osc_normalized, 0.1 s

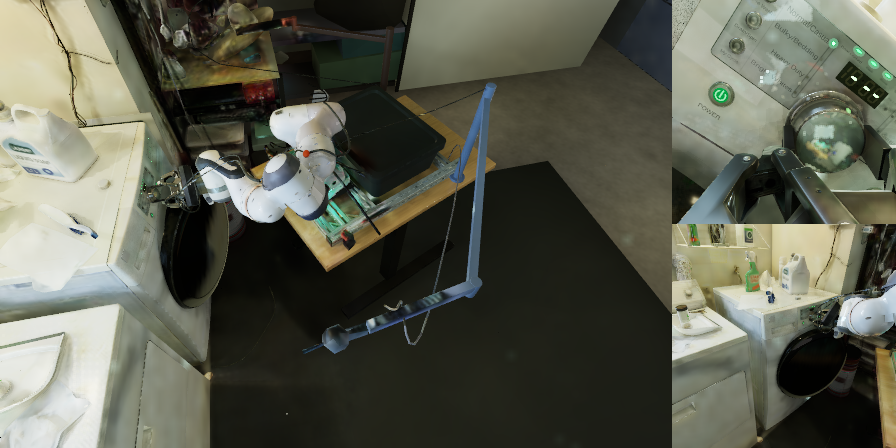R 544 -227 -79, 90 -40 -15, -25 -77 59, 52. Camera 497 911 965, -33 -50 -80, -83 56 0

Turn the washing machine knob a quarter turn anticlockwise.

[0.003, -0.001, 0.003, 0.003, -0.004, -0.003, 0.72]
